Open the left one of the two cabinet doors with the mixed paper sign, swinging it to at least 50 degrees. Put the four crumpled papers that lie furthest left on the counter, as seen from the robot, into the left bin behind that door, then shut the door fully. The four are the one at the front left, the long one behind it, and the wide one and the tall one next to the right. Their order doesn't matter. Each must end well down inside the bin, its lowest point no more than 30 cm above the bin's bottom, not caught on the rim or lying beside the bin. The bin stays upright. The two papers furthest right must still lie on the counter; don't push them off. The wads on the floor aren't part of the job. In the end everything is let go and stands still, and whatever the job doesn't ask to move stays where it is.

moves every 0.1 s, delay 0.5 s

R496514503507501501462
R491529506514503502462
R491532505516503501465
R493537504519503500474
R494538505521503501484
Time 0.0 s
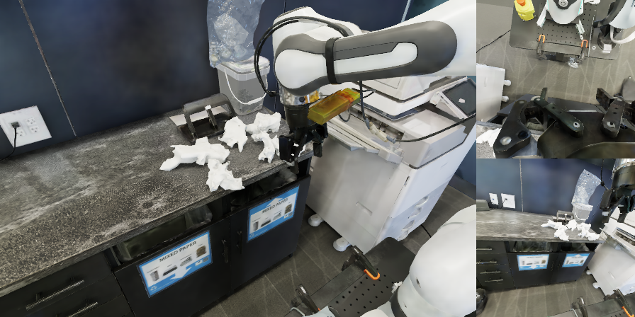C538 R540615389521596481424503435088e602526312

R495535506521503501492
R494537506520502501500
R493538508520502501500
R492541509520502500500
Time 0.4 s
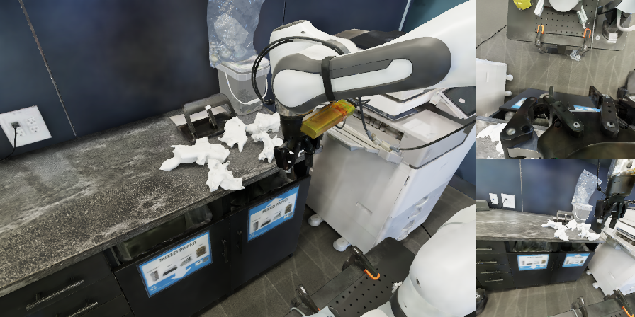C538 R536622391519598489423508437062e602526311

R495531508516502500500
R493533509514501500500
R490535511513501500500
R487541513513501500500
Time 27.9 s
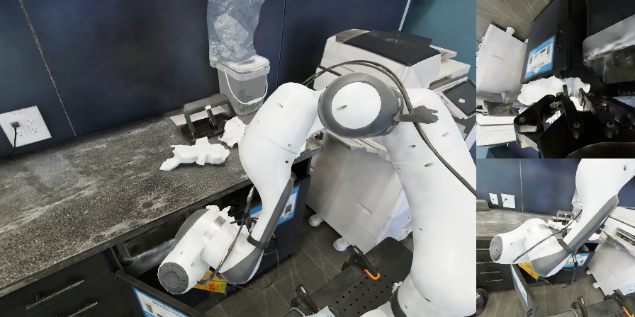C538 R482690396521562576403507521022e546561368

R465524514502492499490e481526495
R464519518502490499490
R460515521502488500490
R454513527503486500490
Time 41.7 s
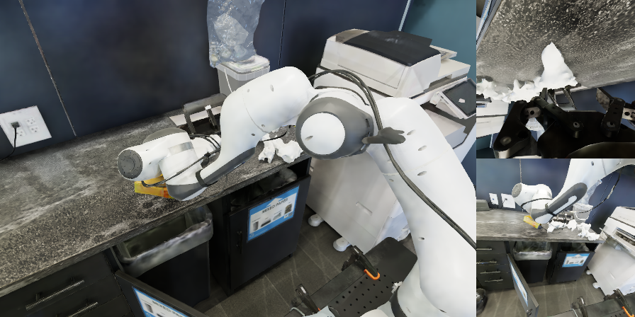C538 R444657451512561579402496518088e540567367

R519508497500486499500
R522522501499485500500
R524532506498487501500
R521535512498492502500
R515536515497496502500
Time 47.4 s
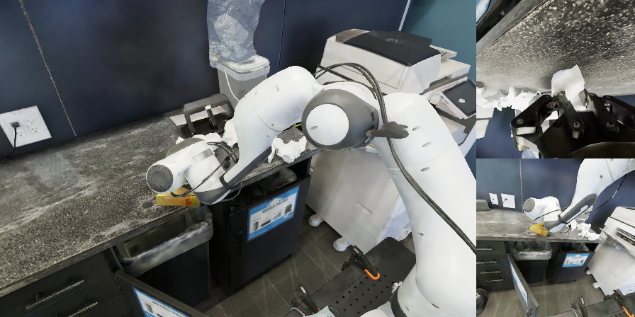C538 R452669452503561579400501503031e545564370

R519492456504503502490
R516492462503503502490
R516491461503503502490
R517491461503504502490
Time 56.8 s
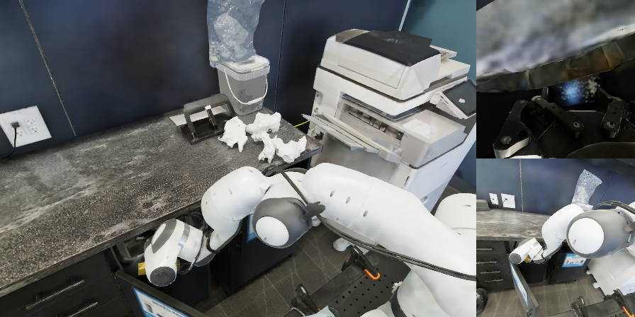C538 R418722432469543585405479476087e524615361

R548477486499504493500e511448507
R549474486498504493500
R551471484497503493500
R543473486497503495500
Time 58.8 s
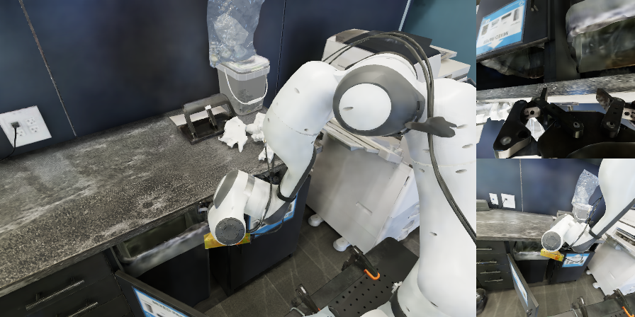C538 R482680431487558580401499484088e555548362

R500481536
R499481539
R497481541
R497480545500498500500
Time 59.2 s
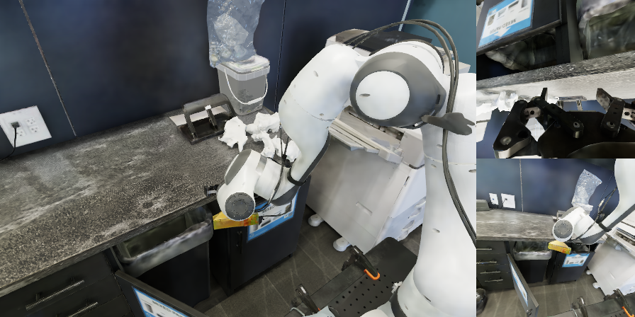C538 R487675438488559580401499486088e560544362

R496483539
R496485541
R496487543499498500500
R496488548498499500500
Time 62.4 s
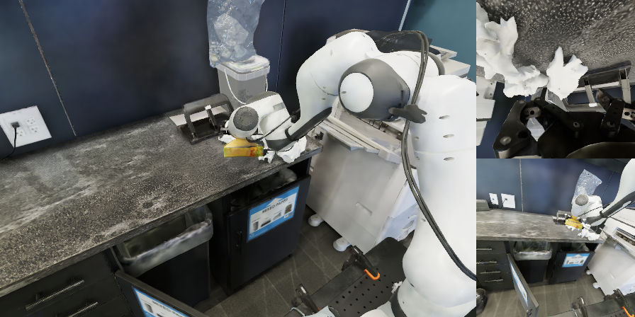C538 R497657495494564576400497494088e568554379

hold
R501499499
R500513505
R499526511
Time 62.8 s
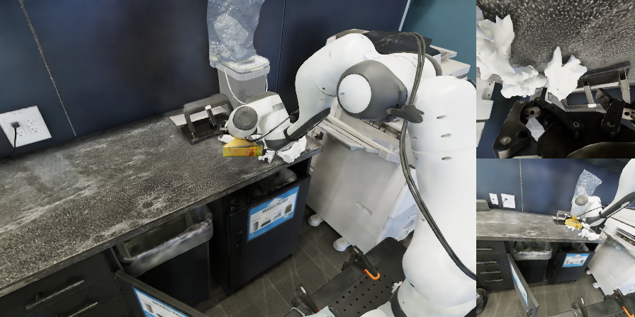C538 R496658495493565576400497493088e567555379

R499530514
R497536521
R496537526
R495535530
R494532531
R494526529503500502500
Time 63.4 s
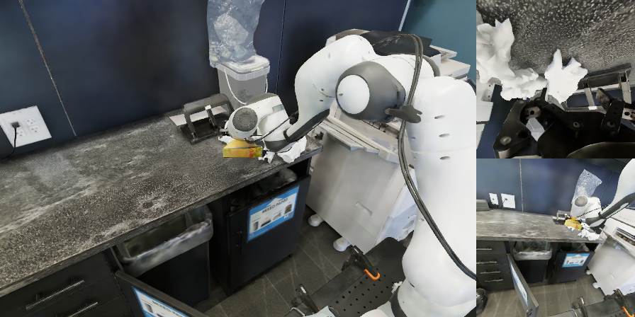C538 R496661496493565575400497494088e567556381

R494521526503499501500
R494514522503499501500
R494510518502498500500
R495505513502498500460
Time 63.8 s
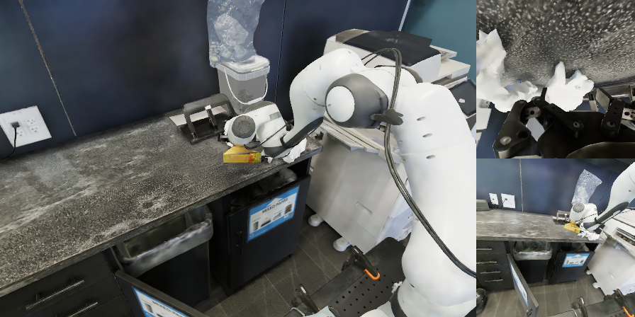C538 R497671501495566575400498495088e565565386

R496502508502498500460
R497501505502499500460
R497500503502499500460
R498500503501499500460
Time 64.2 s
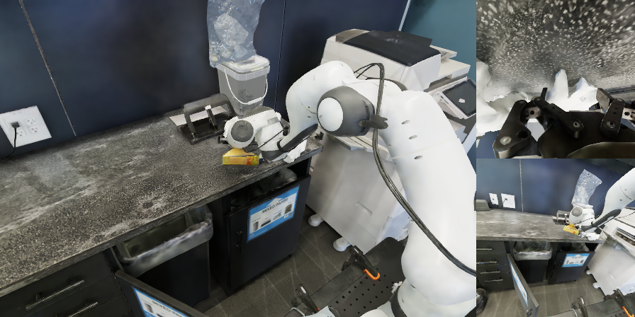C538 R496678507495566575400497496088e564573390

R498501502501499500460
R498501502501499500460
R499501501501499499460
R499501501501499499460
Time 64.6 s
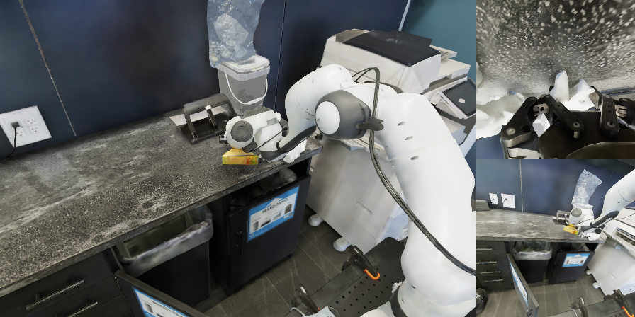C538 R495679509494566575400496495062e564575392

R499500500501499499460
hold
hold
hold
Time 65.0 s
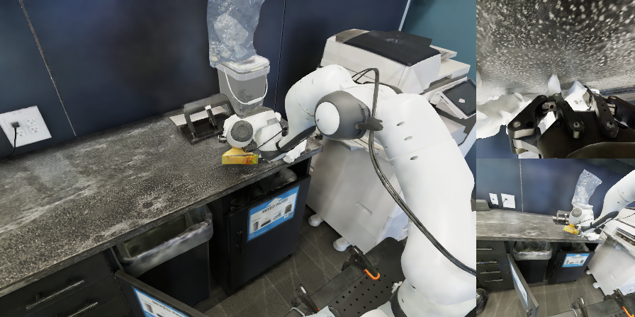C538 R495679510494565575400496495042e564575392

hold
R500488496
R501476493
R501469492
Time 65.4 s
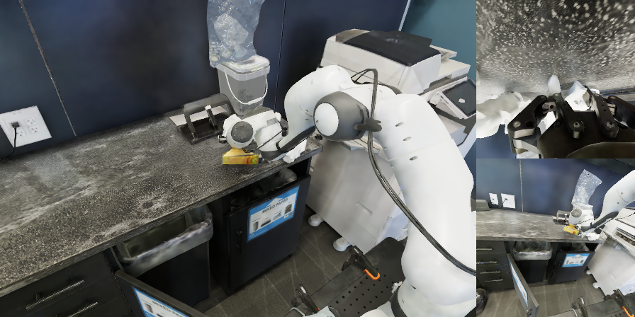C538 R495679510493565576400497494042e563576392

R503463489
R505471488
R507482487
R508491487497502499490
R508496487497502499490
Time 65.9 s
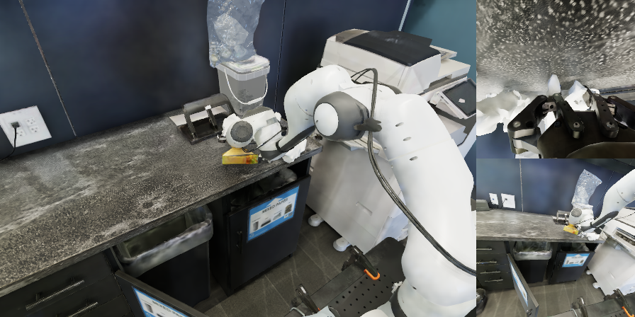C538 R494676510492564577400497493042e563575391

R508497488497502499490
R507495489497502499490
R507495491
R506496493
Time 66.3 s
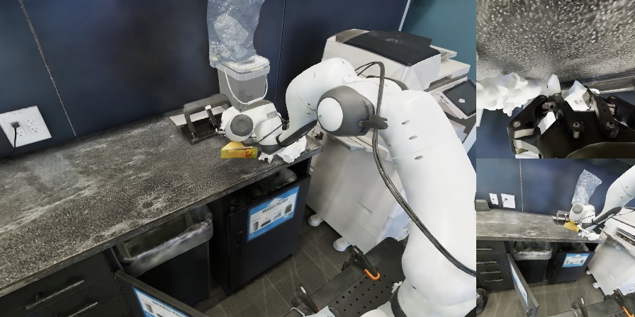C538 R493670510492562578400496493042e564571390

R506498496
R505501499
R503502501
R501502502
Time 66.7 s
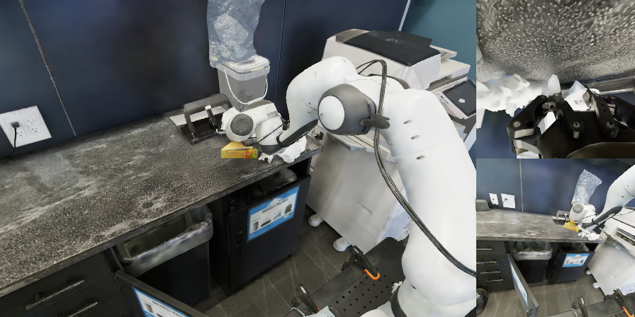C538 R494669508492564576400496494042e564569389

R499501503
R498501503
R498501503
R498501503
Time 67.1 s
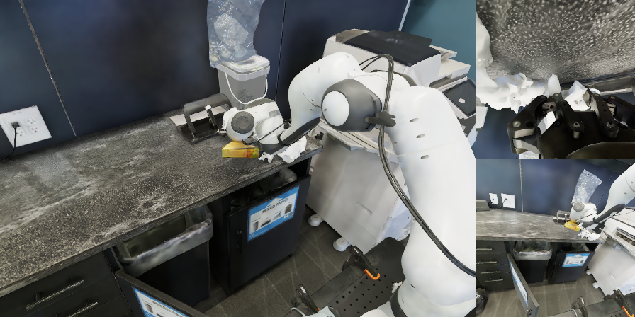C538 R495668507493565576400496494042e565567388

R498501503
R497500488
R497499473
R497498458
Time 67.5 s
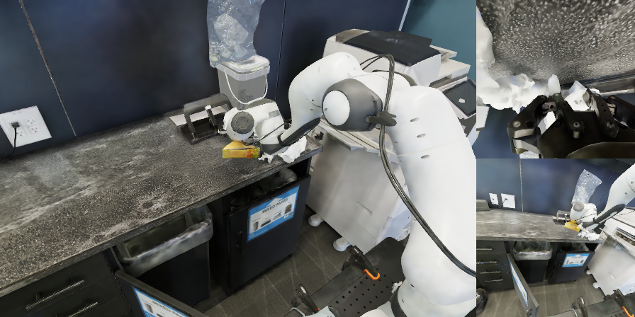C538 R495669506494565576400497494042e565566387

R499494459
R502490455
R504489452
R506489447503502501490
R507490454502502501490
R507490453502502501490
R508490452
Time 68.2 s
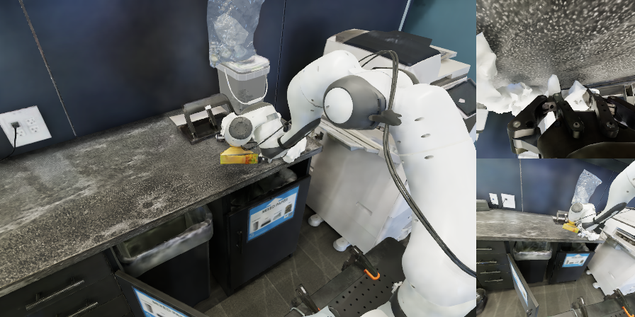C538 R493670498493566575400497494042e565564385

R508490448503501501490
R507490456503501501490
R507490455503501501490
R506489454503500501490
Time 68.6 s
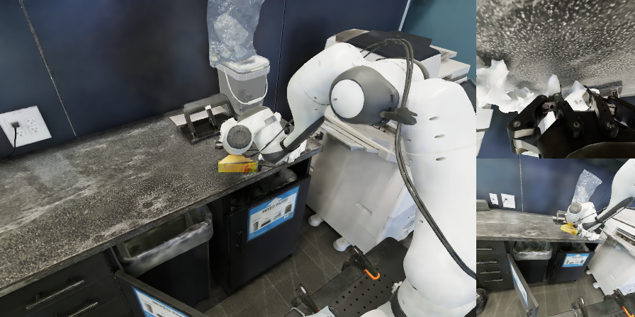C538 R493669484494566575400497495042e564556379

R506490450503500501490
R506490457503500501490
R506489456503501502490
R506489455504501502490
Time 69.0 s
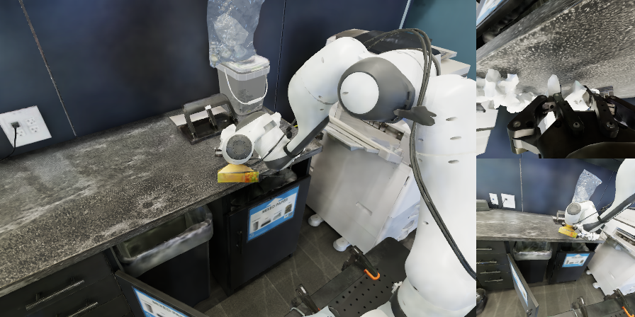C538 R493669473495566575400497496042e565551373

R505490451504501502490
R504490458503500502490
R504491457503500502490
R504492457503500502490
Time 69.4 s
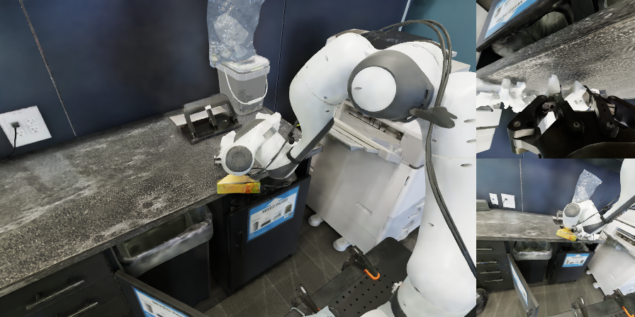C538 R494669459496566575400498496042e565545367

R504494452502501502490
R503494459502501503490
R502496458502502503490
R501498457502502502490
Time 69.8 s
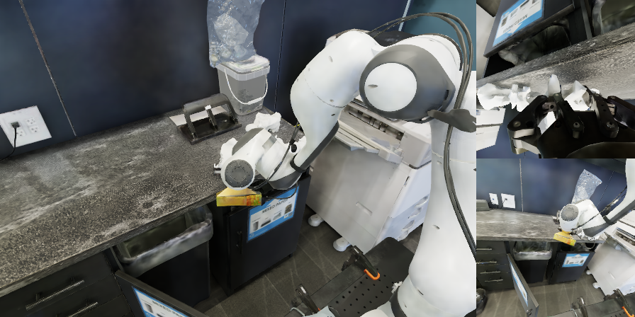C538 R494669446496565576400499496042e565541361

R500500453501502502490
R499500460
R498503461
R497507462
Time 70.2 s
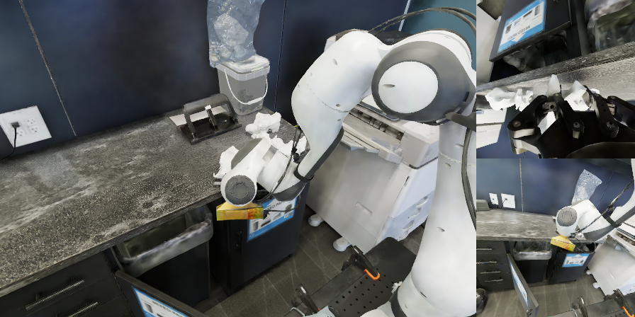C538 R494669434496564576400500495042e565539356

R495511458500502502490
R495509465
R491516467
R488524470499501501490
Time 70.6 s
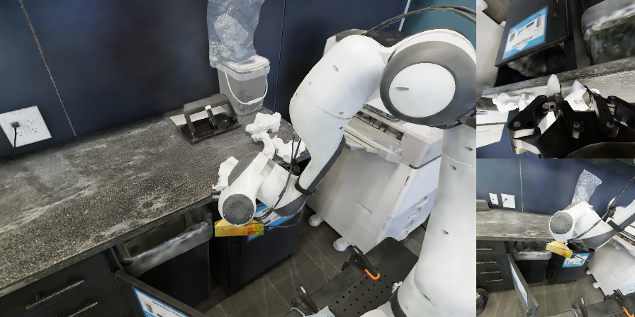C538 R493672422497564576400501496042e564538352

R486532468
R486530474
R482534478498502501490
R478538483498502501490
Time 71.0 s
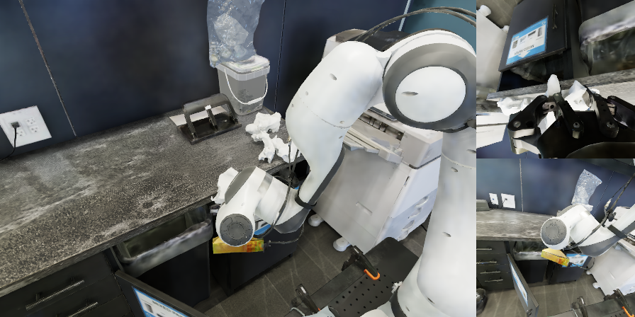C538 R493674412498565576400501496042e562538350

R475543484497502501490
R477538487498502502490
R474541489498502502490
R470542492498502502490
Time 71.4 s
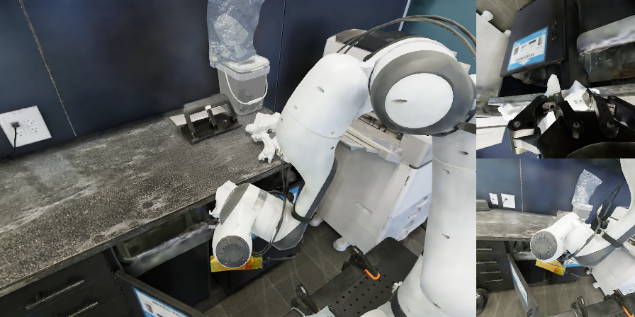C538 R491682402498565576400504495042e557541352

R466545493498501502490
R470539495
R467538501499500502490
R462537507
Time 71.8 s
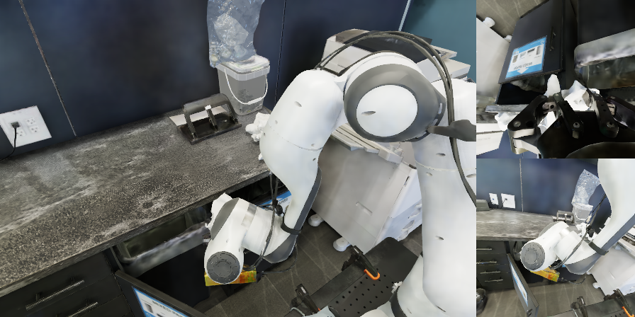C538 R488691398500567574400505495042e550547355

R457538512500498502490
R462532513501498502490
R460528519502497502490
R457523525503496503490
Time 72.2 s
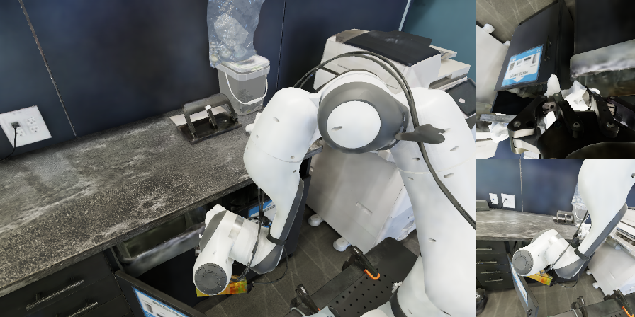C538 R482702396501569572400506495042e543556358

R453520531503495503490
R459516527503495503490
R458515528504494502490
R455515528505492502490
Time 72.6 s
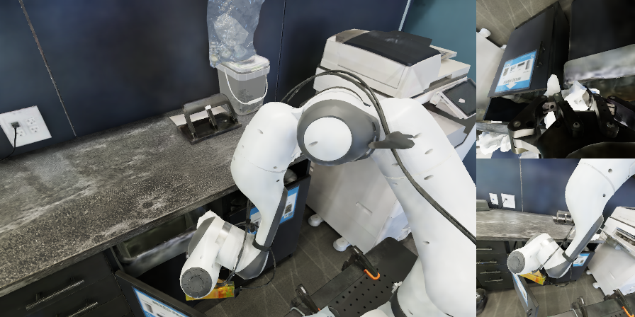C538 R474710397501570571400506496042e538565362

R451514531506491502490
R457513526505492502490
R456513526507491502490
R453512527508489502490
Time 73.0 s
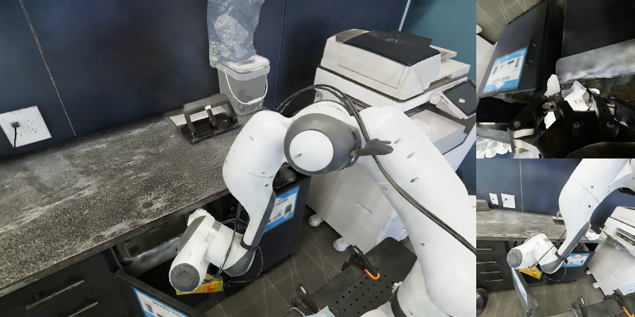C538 R465714404499569573400505494042e534572364

R449511530510487502490
R456511525508489501490
R454511525509488501490
R452511525511487501490
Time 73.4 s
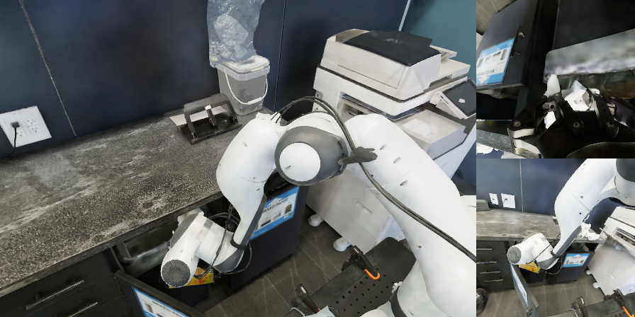C538 R454715413495565576401506489041e531580365

R448510527512485501490
R457510521510487501490
R459510519509487501490
R461509516509488502490
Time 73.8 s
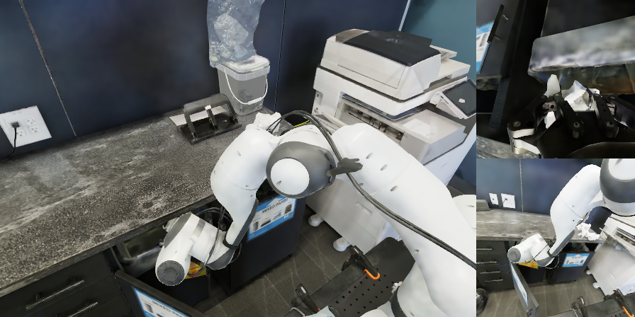C538 R445716420490559580402507482041e529587365

R462507515508488502490
R465507513508488502490
R471507509506490501490
R474507507505490501490
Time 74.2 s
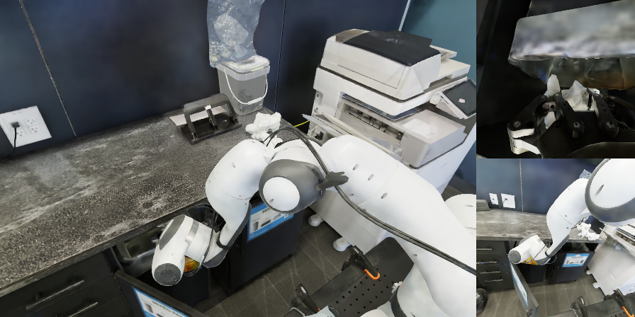C538 R436717427483551584404510474041e526595363

R476506505504491501490
R477506504504491501490
R478505504504491501490
R478506503504491501490
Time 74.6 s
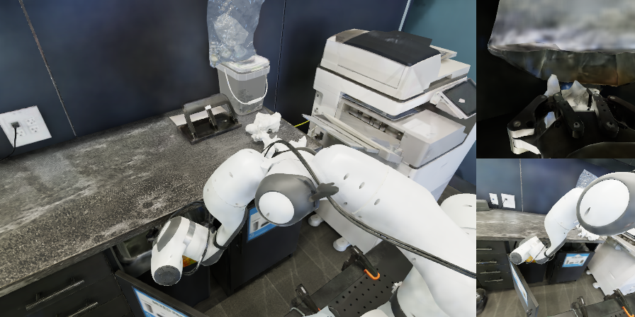C538 R429717432477544587406512469041e525602363

R478506503504491501490
R481506501503492501490
R483506499502493501540
R486505498502493501540
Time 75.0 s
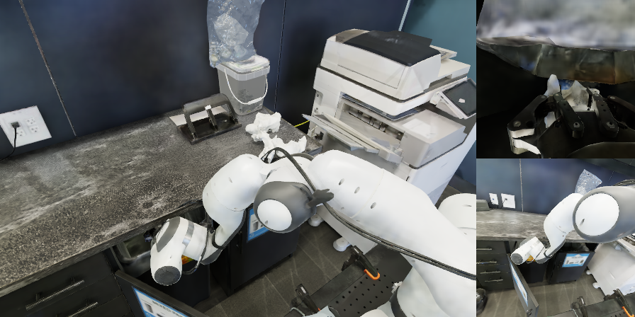C538 R425717434474541587407514466041e524607362

R487505497501494501540
R488504497501494501538
R488504497501494501530
R490504497501495501521
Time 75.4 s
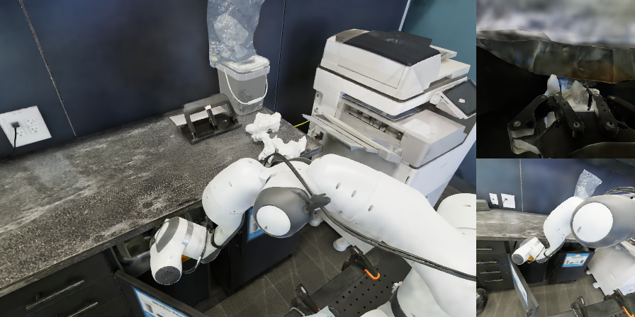C538 R423718436472539588408514464041e524609362

R494503498501497501512
R497502499
hold
hold
